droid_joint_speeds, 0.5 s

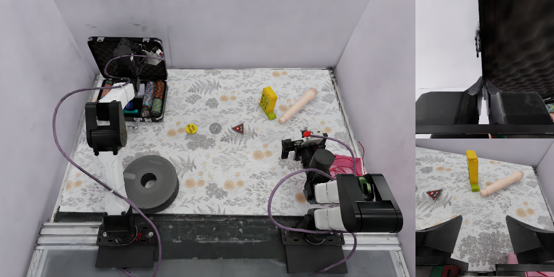R joints 0 77 2 66 -7 -6, 320 -290 95, 98 11 -15, 13 -99 9, 91. L joints 1 134 104 29 -1 91, 688 359 243, 100 4 -2, -2 1 -100, 4. Camera -181 22 943, 51 1 -86, 0 -100 -2

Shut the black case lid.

[0.00, 0.00, 0.00, 0.00, 0.00, 0.00, 0.00, 0.02, -0.32, -0.89, 0.79, 0.01, -0.01, 0.74]
